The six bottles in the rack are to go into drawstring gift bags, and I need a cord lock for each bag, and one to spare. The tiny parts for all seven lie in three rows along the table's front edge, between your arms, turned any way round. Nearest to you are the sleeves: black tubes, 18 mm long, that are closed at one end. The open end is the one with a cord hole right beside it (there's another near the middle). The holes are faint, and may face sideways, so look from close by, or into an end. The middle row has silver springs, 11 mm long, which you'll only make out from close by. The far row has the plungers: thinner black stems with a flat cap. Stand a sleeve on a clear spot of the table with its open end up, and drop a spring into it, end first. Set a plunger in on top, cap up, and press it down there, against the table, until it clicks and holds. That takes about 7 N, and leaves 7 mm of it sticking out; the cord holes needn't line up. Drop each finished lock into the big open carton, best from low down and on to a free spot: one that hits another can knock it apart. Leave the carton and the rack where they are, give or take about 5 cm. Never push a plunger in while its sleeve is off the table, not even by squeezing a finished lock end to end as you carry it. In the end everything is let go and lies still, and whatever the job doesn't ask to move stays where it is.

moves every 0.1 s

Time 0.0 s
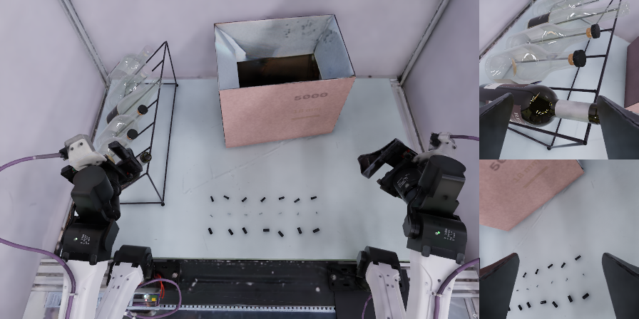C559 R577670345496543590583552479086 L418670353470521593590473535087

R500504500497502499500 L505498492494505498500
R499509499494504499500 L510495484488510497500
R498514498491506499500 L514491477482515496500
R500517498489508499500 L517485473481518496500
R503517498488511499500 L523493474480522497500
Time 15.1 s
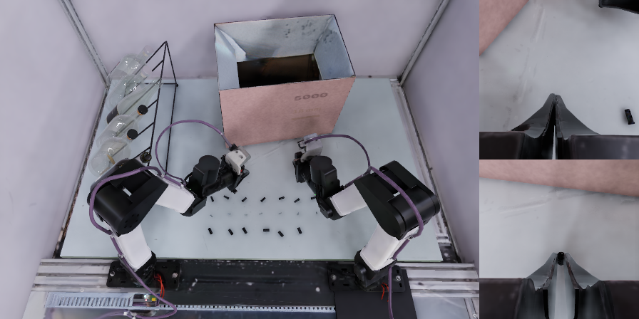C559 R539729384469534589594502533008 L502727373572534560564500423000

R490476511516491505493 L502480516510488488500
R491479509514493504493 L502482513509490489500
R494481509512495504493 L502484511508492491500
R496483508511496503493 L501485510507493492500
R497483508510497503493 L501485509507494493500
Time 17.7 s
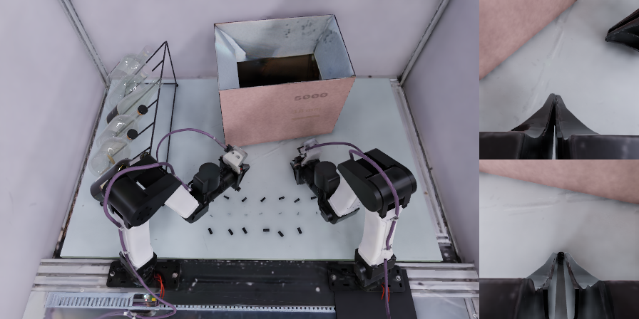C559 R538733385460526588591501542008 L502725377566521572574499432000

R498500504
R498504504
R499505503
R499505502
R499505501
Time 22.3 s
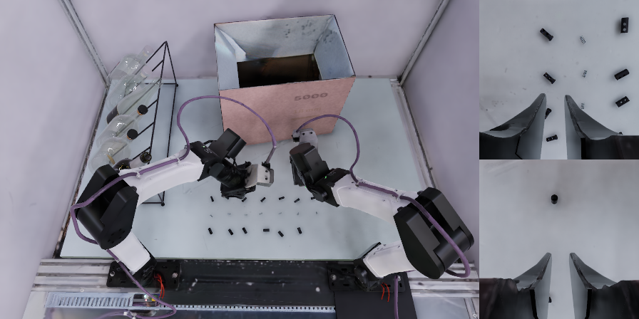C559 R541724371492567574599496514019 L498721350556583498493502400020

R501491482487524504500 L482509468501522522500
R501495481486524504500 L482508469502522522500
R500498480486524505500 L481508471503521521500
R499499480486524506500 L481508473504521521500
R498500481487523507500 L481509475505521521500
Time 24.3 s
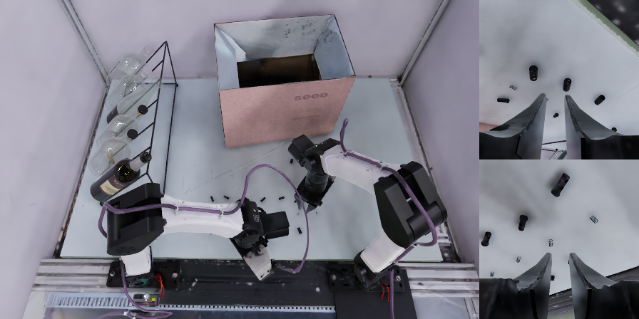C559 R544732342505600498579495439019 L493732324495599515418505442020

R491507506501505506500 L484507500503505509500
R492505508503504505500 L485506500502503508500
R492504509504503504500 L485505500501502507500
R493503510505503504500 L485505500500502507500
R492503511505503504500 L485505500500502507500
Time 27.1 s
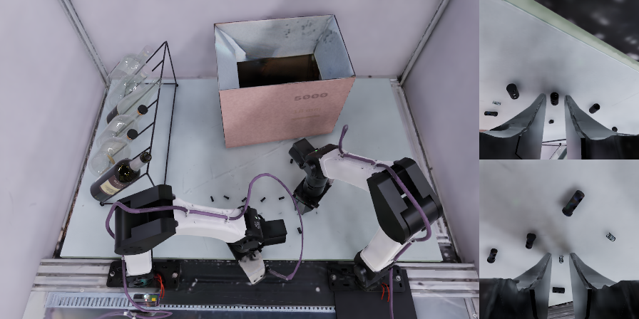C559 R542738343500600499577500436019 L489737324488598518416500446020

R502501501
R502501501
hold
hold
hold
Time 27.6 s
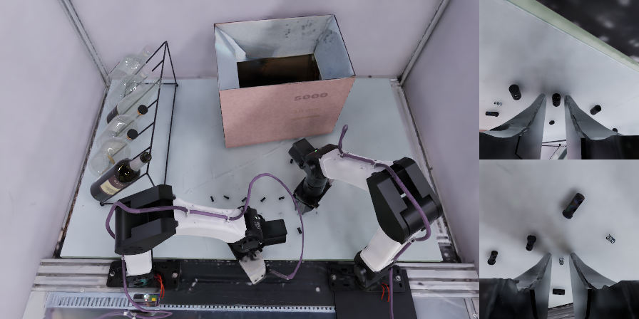C559 R542738344500600500577500436019 L489738324489598518416501445020

hold
hold
L499500500500500500480
L499500500500500500480
L499500500500500500488
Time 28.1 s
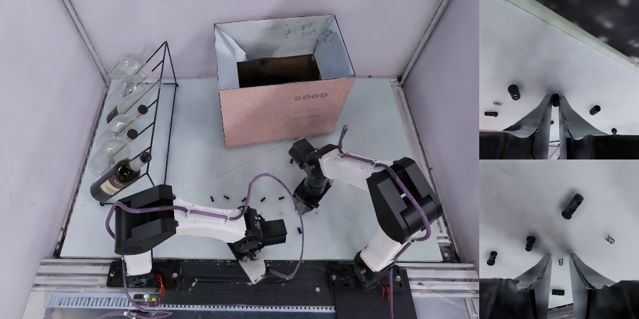C559 R542738344501600500577500436019 L489738324489598518417501445008

L500500500500501500493
L500500500500500500493
L500500500500500500493
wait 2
R500500500499500500486 L500492501498498499493
R500500500499500500486 L500484502496495498493
R499500500500500500491 L502478505492490494493
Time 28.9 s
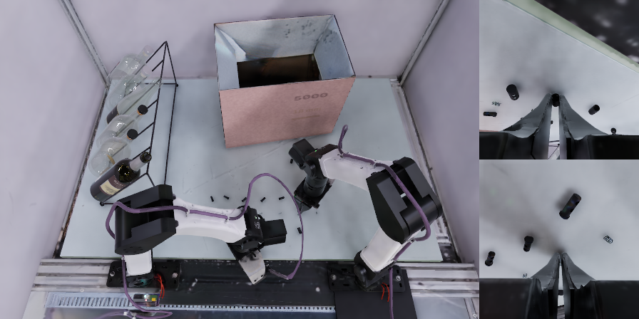C559 R542738343501600499577499436003 L488738324488598517417499444008

R498500501 L504473510489484491493
L510470516487479486493
L513470518487478483493
L513474517487478482493
L514476517487479481493
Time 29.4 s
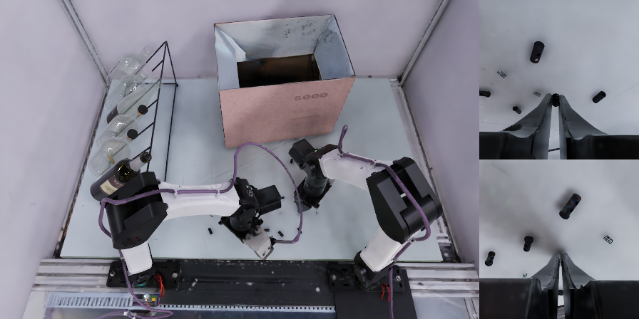C559 R542738343501600499577499436003 L488732331497600501434499425008

L516476517488480480493
L519475519489480478493
L521474521491479476493
L524473523493479474493
L527472526495479473493
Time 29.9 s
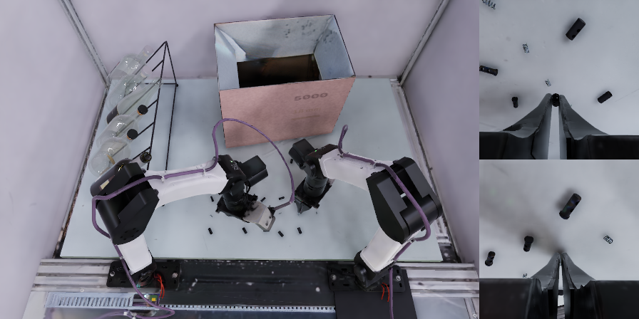C559 R542738343501600499577499436003 L489730338515598490457498410008

L529472528496479471493
L529472530498479471493
L528472531499479470493
L526474530500480470493
L524476529500480471493
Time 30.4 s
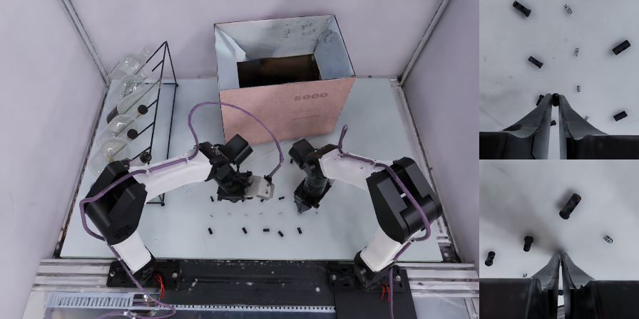C559 R542738343501600499577499436003 L493726347539592494481502402008

R499491502502498499500 L523476529501480471493
R499482503504496498500 L524474532503480470493
R499476507509491494500 L523473533505480470493
R498471512515487491500 L523470534507480469493
R498468516520483490500 L523469535509480469493
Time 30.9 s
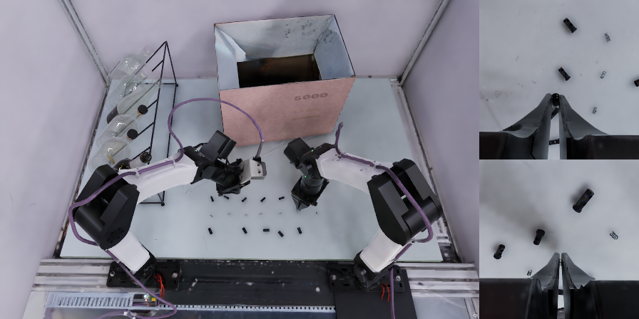C559 R541735345505600507581500442003 L495725355561579508511502401008

R500468519522482490500 L523467536510480469493
R502470523523482490500 L522465538512480469493
R501472527524482490500 L521463539513480469493
R498472531526482491500 L519462539515480469493
R497471534527482493500 L517460541516479470493
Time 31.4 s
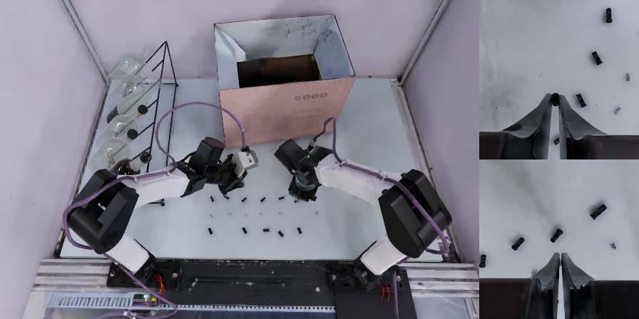C559 R540729352512594532592502461003 L499725362574561528535501406008

R497471535528482494500 L514459543518478470493
R498473535529482494500 L512458545520477471493
R498476533529482494500 L509463544520476472493
R497475534529482495500 L506468542519476474493
R496473535530483497500 L504479536517477477493
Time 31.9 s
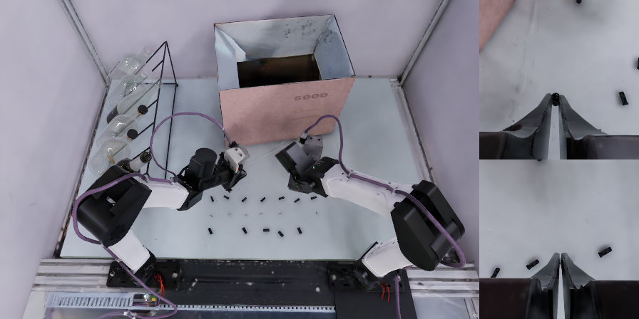C559 R539724361507580559598505482003 L499725371574540554559501419008

R495470537531483498500 L502484531516478480493
R495469536532483499500 L503485524514482483493
R495468537533484500500 L504483519513485486493
R496467535533484501500 L504477517512488488493
R496464535534484502500 L504477515511491490493
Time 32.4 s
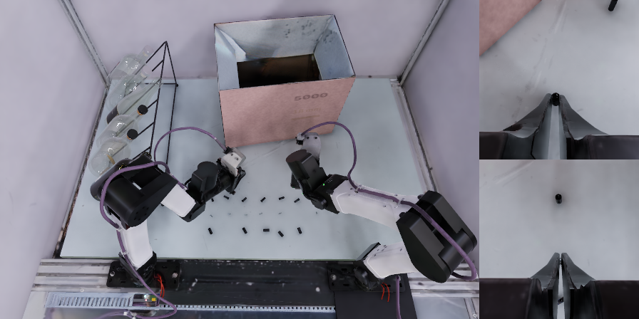C559 R540723370494560580600504504003 L498730375566531569572499431008

R495462533534483504500 L504478512510493491493
R491460531534481506500 L504479511508496493493
R490461527534480507500 L505480509507497493493
R488462523535479507500 L506479509507498494493
R489475516530479505500 L506479508507498494493
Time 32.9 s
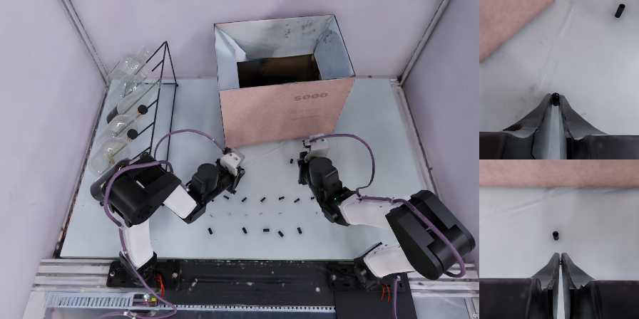C559 R542721377478536591598503522003 L498730376563529572575500434008

R489483511524480504500 L506479508507499494493
R489481508520483504500 L506480507507499494493
R488478507518486504500 L505484506505500495493
R488478505516488504500 L504488505504500497493
R490483503513490503500 L503493503
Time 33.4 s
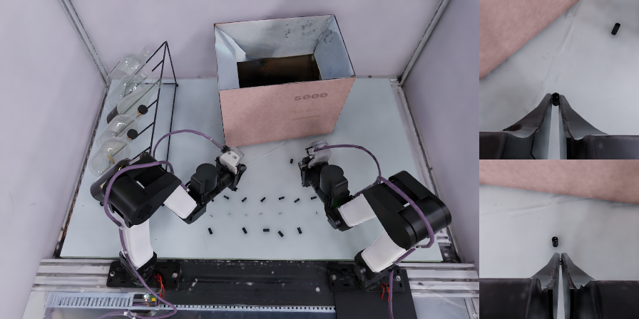C559 R542724379467525591594502534003 L499726377564522574576500435008

R492485502510492502500 L502496502
R494486501508493502500 L502498502
R495487501507494502500 L502498502
R496492500506495501500 L502498502
R496495500505495500500 L501499501
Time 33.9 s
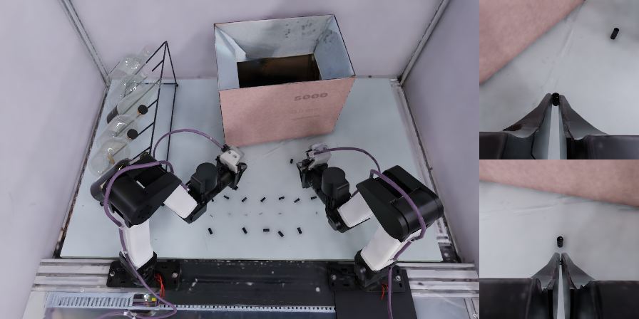C559 R541725378462523589592501539003 L499725378564521574576500435008

R496492500505496501500
R497488501506496501500 L500502499
R497485502506497501500
R497486502506497501500
R497487502506497501500
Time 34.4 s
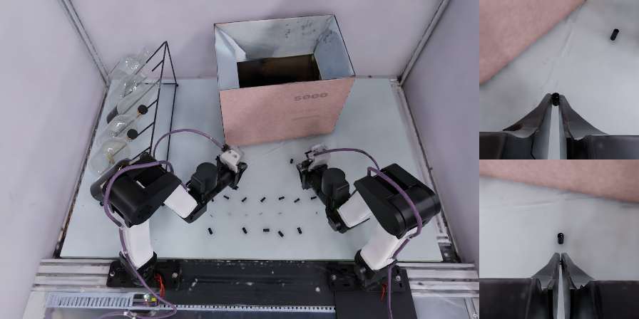C559 R541726378461523589592501540003 L500725378564521574576500435008

R497487502506497501500
R497488502505498501500
R497491501504498501500 L499502499
R498494500
R499495500
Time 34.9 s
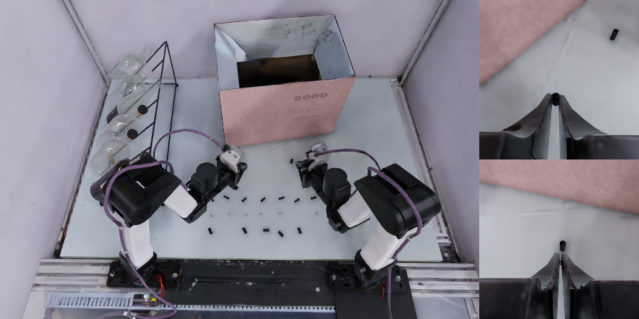C559 R540723378458519589591500542003 L500725378564521574576500435008

R500498500 L499502499
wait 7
R497499508500500499500 L499510500499500501493
R495499514500500498500 L499517500
R493499517 L500521500498500501493
R492500520501500497500 L500516501
